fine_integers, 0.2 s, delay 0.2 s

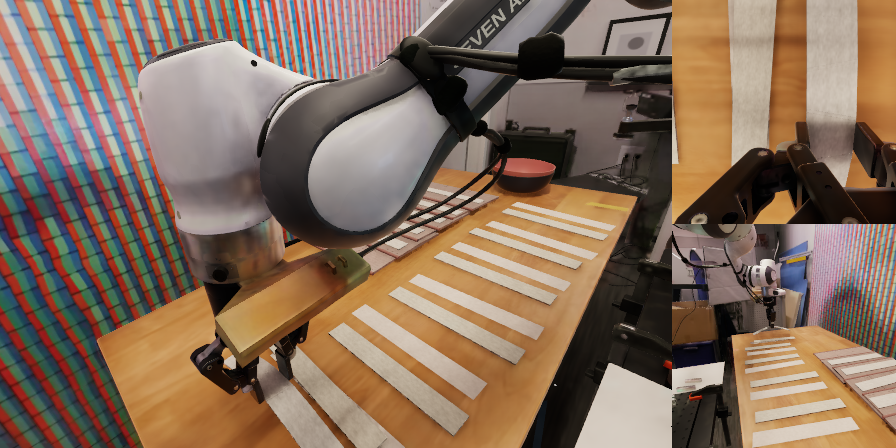R 460 578 72, 1 -1 -100, -7 100 -1, 33. Camera 187 673 396, 71 -56 -43, -65 -76 -9
45996,57840,7208,-1058,31316,-108,3312

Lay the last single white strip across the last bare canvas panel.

52465,47487,13169,-973,31451,-361,3
